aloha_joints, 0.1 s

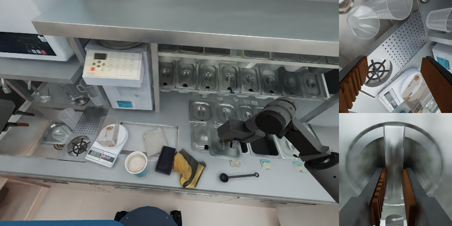R joints 43 35 -90 -74 -94 44, 502 -384 342, 13 18 -98, 9 98 19, 13. L joints -48 21 -80 -110 84 -66, 576 483 380, 42 -36 -83, 65 -53 55, 45. Base. Camera 236 -117 908, 59 -3 -81, -1 -100 3
[-0.832, 0.374, -1.394, -1.922, 1.464, -1.144, 0.66, 0.759, 0.619, -1.576, -1.294, -1.648, 0.772, 0.20, 0.000, 0.000, 0.000]

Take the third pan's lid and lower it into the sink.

[-0.871, 0.432, -1.413, -2.000, 1.495, -1.108, 0.63, 0.801, 0.686, -1.619, -1.236, -1.615, 0.891, 0.00, 0.000, 0.000, 0.000]
